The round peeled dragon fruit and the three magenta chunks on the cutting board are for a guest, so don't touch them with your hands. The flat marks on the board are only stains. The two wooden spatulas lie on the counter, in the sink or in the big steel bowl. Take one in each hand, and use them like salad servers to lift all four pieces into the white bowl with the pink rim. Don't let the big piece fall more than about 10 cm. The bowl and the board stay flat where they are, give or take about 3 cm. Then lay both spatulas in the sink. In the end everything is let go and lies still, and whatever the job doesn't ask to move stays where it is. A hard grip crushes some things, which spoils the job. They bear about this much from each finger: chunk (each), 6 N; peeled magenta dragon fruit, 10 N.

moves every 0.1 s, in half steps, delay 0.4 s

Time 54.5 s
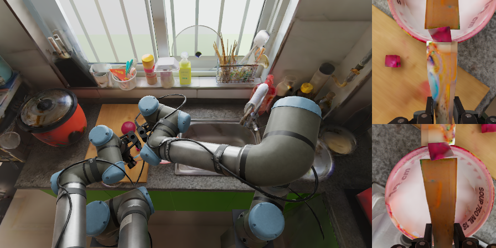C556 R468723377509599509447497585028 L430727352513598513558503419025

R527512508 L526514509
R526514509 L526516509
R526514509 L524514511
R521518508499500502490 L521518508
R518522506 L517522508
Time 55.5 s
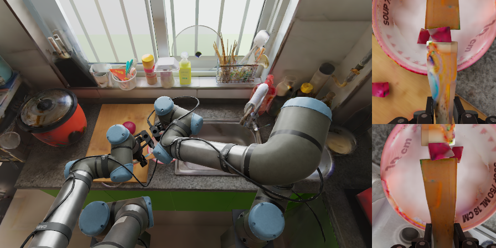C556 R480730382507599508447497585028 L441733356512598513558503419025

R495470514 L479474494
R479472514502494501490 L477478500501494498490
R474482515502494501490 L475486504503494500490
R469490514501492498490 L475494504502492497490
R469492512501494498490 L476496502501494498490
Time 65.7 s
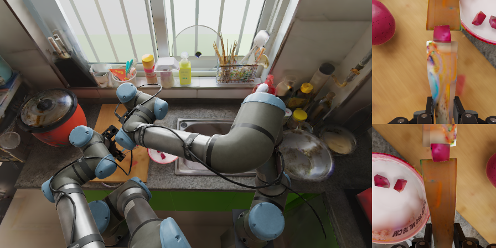C556 R447718393508599514428496569028 L416725360516596524577503436025

R530506490500506500490 L522506497499506502490
R531506488500508500490 L522506497499506502490
R531506488499508502490 L524506495500506500490
R530508490499508502490 L522506497499508502490
R532508491499506502490 L524508498499508502490
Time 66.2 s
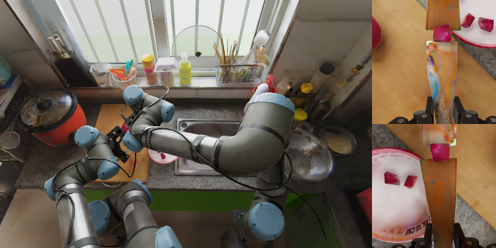C556 R453719391508599514431496573028 L421726359517596522573503432025

R532508491500508500490 L524506498499506502490
R533506490500508500490 L524504498500506500490
R530508490500508500490 L524506495500506500490
R530508490500506500490 L522506497498508499490
R530508490500506500490 L524508495497506500490
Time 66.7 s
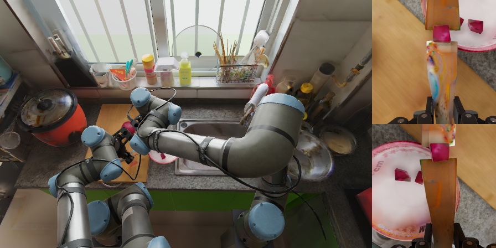C556 R459720389508599513435496576028 L426727358517596521570503428025

R531506488499506502490 L522506497499506502490
R530506490499508502490 L522504497500506503490
R530508490499508502490 L521506498500508500490
R530510490500508500490 L524508498498508499490
R531510488500506500490 L524510498500506500490
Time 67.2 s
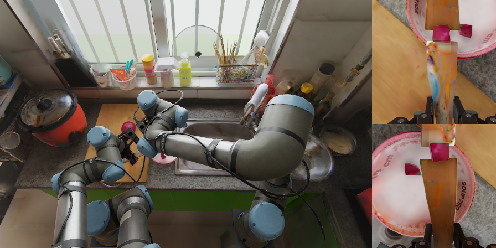C556 R467722386509599512440496580028 L431728357518597519566503425025

R528510489500506500490 L524508498499506502490
R530510490500506500490 L522508497499506502490
R530510490500508500490 L522508497499508502490
R531510488500508500490 L524506498500506500490
R528510489499508502490 L522508497499506502490
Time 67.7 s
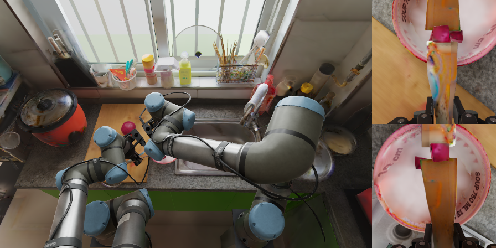C556 R473724384509599511444496583028 L436730357518597518561503421025

R528510489499506502490 L522510497499506502490
R530510490499506502490 L522510497499508502490
R531510488500506500490 L524510498500506500490
R530510490500508500490 L524508498500506500490
R524518491500506500490 L520514497
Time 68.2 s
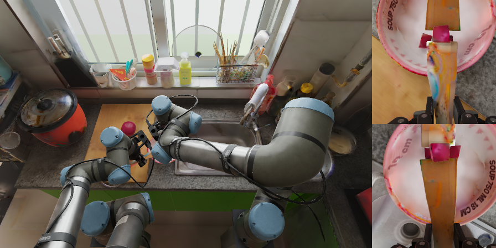C556 R480726381509599510449496586028 L441732356518597516557503418025

R520524493 L516522499499506502490
R516516499 L504516495
R515504504 L495504494
R516494509 L486494489
R516492509 L484494491
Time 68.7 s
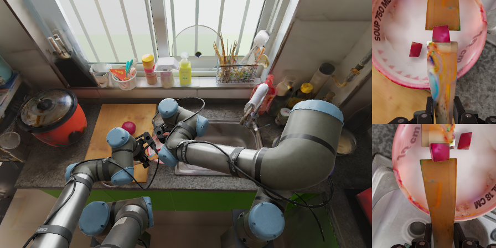C556 R486728379509599510453496588028 L446734356518597515553503416025

R509472512500502500490 L477472498
R498452516500504500490 L471450506
R486440519 L465438516501504498490
R482446521500506500490 L466446519
R486468512 L478470516
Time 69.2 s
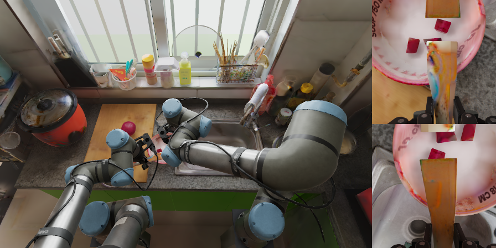C556 R489729380509599510453496588028 L445734355518597515552503415025

R495488506 L491486508
R501504498
hold
hold
hold
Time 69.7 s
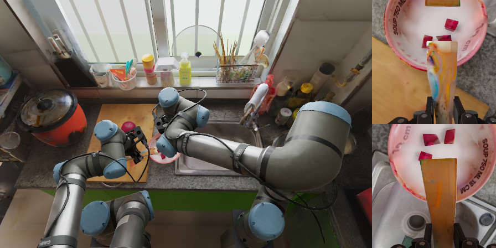C556 R486718383509599510456495590028 L438724357519597515551503414025

L494496508
L477490528500506500490
L448482556498510499490
L416478585498514499490
L388478603498516499490
L363486612498520499490
L343494612500520497490
L333506602501520496490
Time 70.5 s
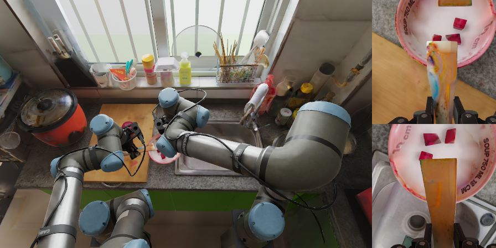C556 R486718383509599509456496590028 L433722364520597513547503412025

L334516588504518495490
L347522568502516497490
L375522546502512497490
L418516526501508498490
L464510511
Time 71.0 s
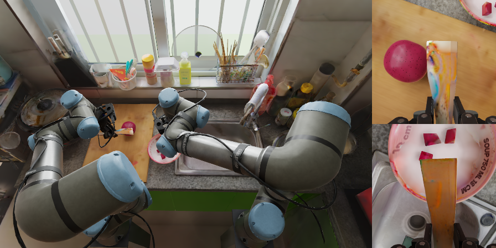C556 R486718383509599509456496590028 L400720388523597510534502406025

L492504504
hold
hold
hold
hold
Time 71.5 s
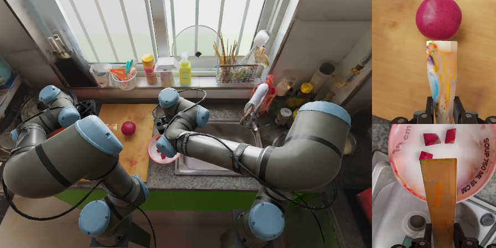C556 R486718383509599509456496590028 L379724396526596510527503404025

R491498508
R462490527500506500490
R425482554501512498490
R392478577501518498490
R376482589500522497490
R369490594498524499490
R376500592500524500490
R393508582500520500490
R416510565501516498490
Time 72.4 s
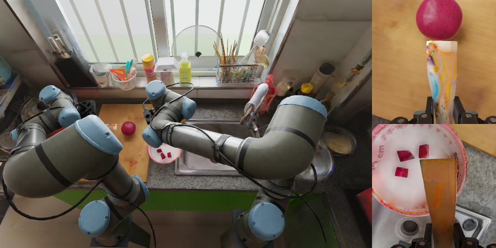C556 R472716393511599509463496593028 L379724396526596510527503404025

R449508542501512498490
R478506519
R494500505
hold
hold
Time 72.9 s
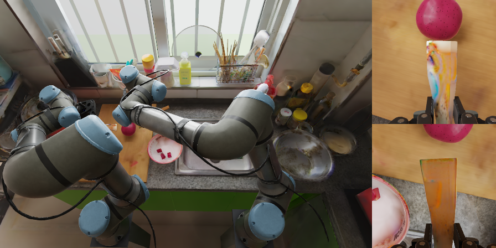C556 R448716411513599507478496597028 L379724396526596510527503404025

hold
hold
R498510503 L500510503
R498522506 L501522506
R496532509499500502490 L504532508
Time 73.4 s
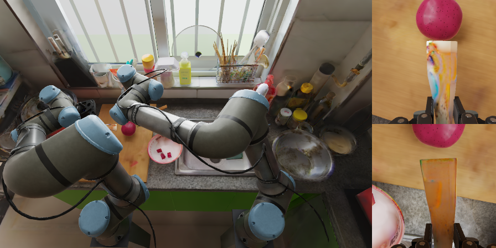C556 R446717412513599507480495598028 L379724396526596510527503404025

R497532508 L505532506
R496534505 L506534505
R499534502 L504534501
R500536500 L506536499
R498534499 L506534499
R494534498 L509534502
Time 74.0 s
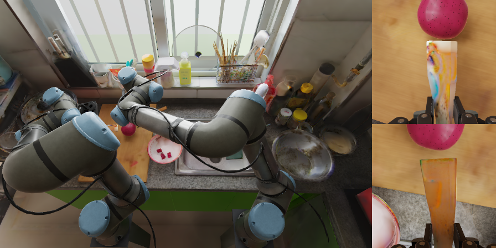C556 R445722413513599507480496598028 L379729398526596510527503404025

R490532497 L512532501
R488532496 L514532501
R492524497 L513524500
R491518496 L513518500
R488514496 L514514501
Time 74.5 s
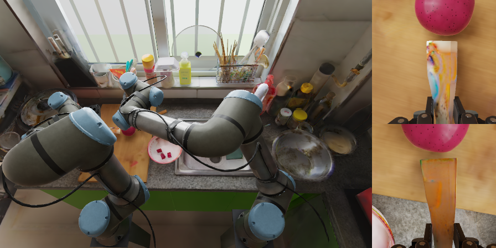C556 R444729414513599507480496598028 L380736399525596510527503404025

R484512495 L519512502
R481506496 L520508503
R481502496 L519504502
R484500495 L519502502
R485500496 L516502502
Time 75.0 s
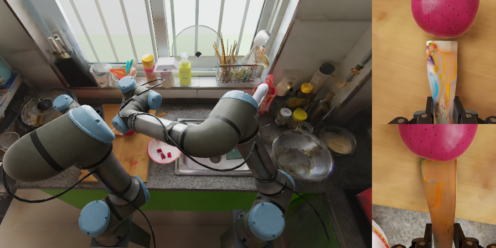C556 R442734413513599507480496598028 L383740399525596510527503404025

R485500496 L516502502
R485500496 L514502501
R485498496 L514502501
R488498496 L514500501
R485498496 L514498501
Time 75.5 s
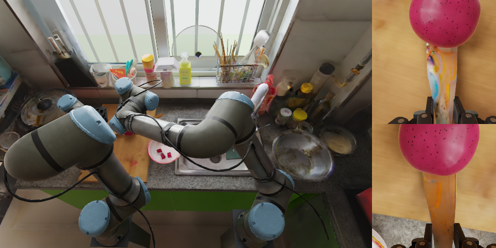C556 R438734412513599507480496598028 L387741400526596510527503404025

R492494497 L510492500
R496490499 L506488499
R498480499 L503480500
R497470500 L502474501
R510460493 L512464494
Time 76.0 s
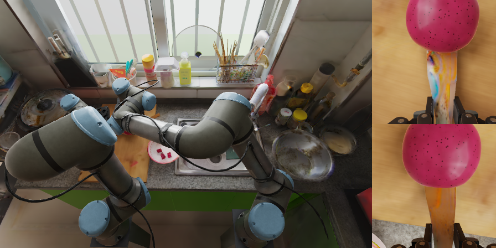C556 R436734411513599507480496598028 L389741400526596510527503404025

R522454487 L524460488
R534448481 L536452482
R536446482 L540452480
R539446482 L541450478
R540446483 L540452480
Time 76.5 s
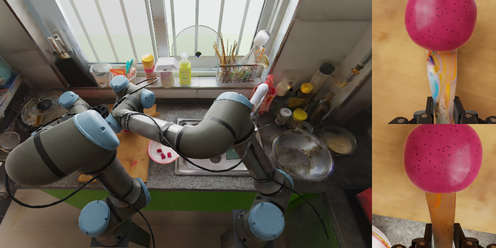C556 R436730411513599507480496598028 L391736400526596510527502404025

R527464488 L527470488
R514482495 L512486494
hold
hold
hold
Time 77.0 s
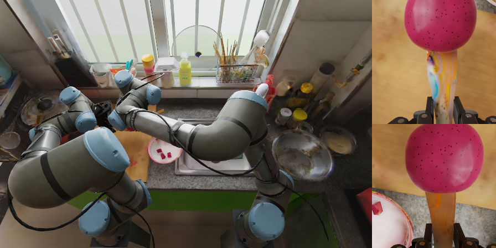C556 R443720407513599507480496598028 L398726396526596510527503404025

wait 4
R511502496 L511502496
R520504490 L523504490
R528504486 L531506486
R525504486 L529506484
R528504486 L529506484
R528504486 L531506486
R531504486 L532506484
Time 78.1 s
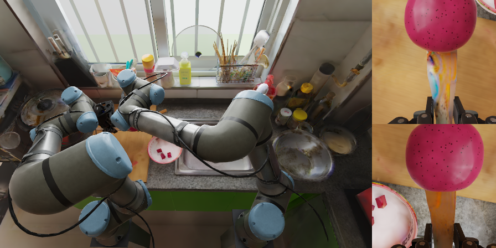C556 R447718406513599507480496598028 L401724395526596510527503404025

R527504488 L531506486
R527504488 L529506484
R527504488 L531506486
R529504484 L532506484
R528504486 L529506484
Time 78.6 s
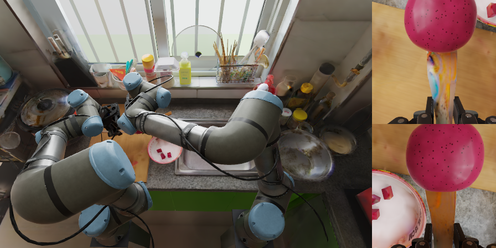C556 R454719402513599507480496598028 L408725391526596510527503404025

R527504488 L529506484
R527504488 L529506484
R530504487 L532506484
R528504486 L529506484
R528504486 L529506484
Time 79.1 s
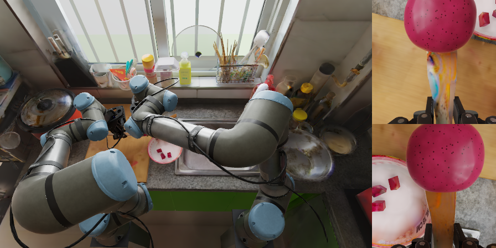C556 R460720399513599507480496598028 L415726388526596510527503404025

R528504486 L529508484
R530504487 L531508486
R527504488 L531506486
R527504488 L529506484
R528504486 L529506484
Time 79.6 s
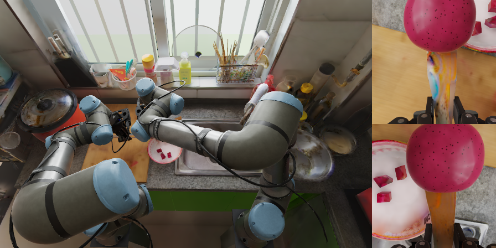C556 R466720396513599507480496598028 L420727385526596510527503404025

R530504487 L529508484
R528504486 L529506484
R527506488 L529506484
R528506486 L529508484
R530506487 L529508484
